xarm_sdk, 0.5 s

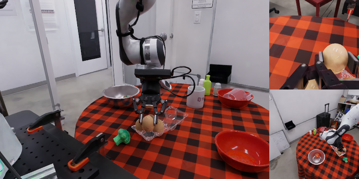R 434 -91 79, -72 -38 -58, -47 88 0, 45. Camera -16 -399 416, 73 59 -36, 62 -78 -3
arm.set_servo_cartesian([433.8, -90.9, 79.1, 179.9, -54.7, -151.7])
arm.set_gripper_position(433)

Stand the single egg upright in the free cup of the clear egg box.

arm.set_servo_cartesian([438.8, -90.0, 59.0, 182.0, -54.0, -154.0])
arm.set_gripper_position(43)
